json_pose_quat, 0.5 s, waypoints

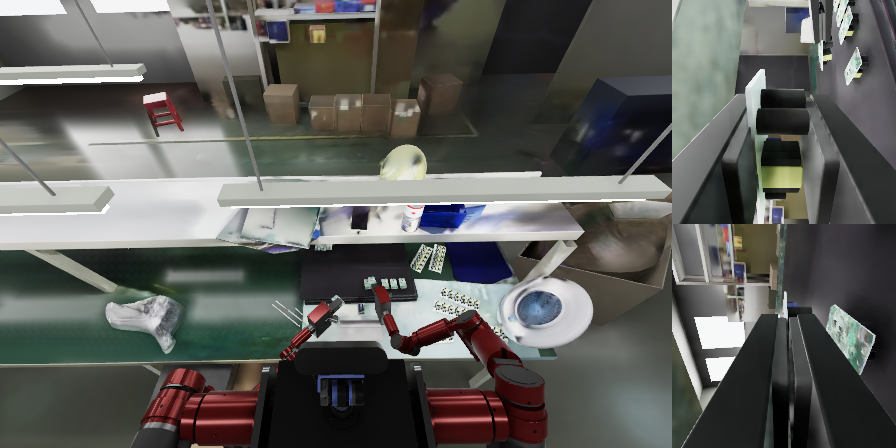R 537 -155 129, 96 20 -20, -19 -8 -98, 1. L 438 11 176, 71 -71 0, 0 0 -100, 15. Camera -117 -2 1258, 68 1 -73, 0 -100 -2
{"right": {"position": [0.537, -0.155, 0.129], "rotation": [0.482, -0.611, 0.476, -0.409], "gripper": 0.001}, "left": {"position": [0.438, 0.011, 0.176], "rotation": [0.271, -0.268, 0.655, -0.653], "gripper": 0.015}}

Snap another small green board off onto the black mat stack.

{"right": {"position": [0.559, -0.173, 0.091], "rotation": [0.448, -0.586, 0.536, -0.410], "gripper": 0.000}, "left": {"position": [0.438, 0.012, 0.176], "rotation": [0.270, -0.269, 0.655, -0.653], "gripper": 0.000}}
